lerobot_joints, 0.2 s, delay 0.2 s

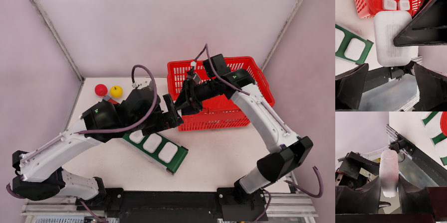R joints 27 91 100 -63 -50 44, 228 -25 339, -1 86 -52, 1 -52 -86, 27. L joints -64 79 98 -59 -18 -64, 180 -1 343, 61 -48 -64, -5 -82 57, 86. Camera -140 -8 872, 56 2 -83, 0 -100 -2
{"right_j1.pos": 27.0, "right_j2.pos": 90.6, "right_j3.pos": 100.2, "right_j4.pos": -63.1, "right_j5.pos": -50.2, "right_j6.pos": 43.9, "right_grip.pos": 32, "left_j1.pos": -64.0, "left_j2.pos": 78.8, "left_j3.pos": 98.0, "left_j4.pos": -59.4, "left_j5.pos": -17.7, "left_j6.pos": -63.7, "left_grip.pos": 99}

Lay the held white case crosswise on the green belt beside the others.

{"right_j1.pos": 28.4, "right_j2.pos": 93.8, "right_j3.pos": 106.8, "right_j4.pos": -72.4, "right_j5.pos": -47.0, "right_j6.pos": 40.5, "right_grip.pos": 0, "left_j1.pos": -65.3, "left_j2.pos": 79.7, "left_j3.pos": 97.0, "left_j4.pos": -56.3, "left_j5.pos": -23.3, "left_j6.pos": -67.2, "left_grip.pos": 100}
